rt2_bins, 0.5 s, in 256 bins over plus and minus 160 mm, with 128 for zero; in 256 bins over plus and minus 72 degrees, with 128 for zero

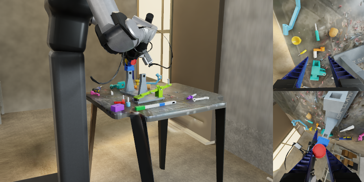R 311 92 187, 18 74 -64, -90 -15 -42, 41. L 369 249 68, 25 -9 -96, -14 -99 6, 69. Camera -218 -1180 325, 39 90 -22, 92 -40 0

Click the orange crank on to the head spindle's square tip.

0 128 128 128 128 128 128 255 129 126 125 128 128 128 83
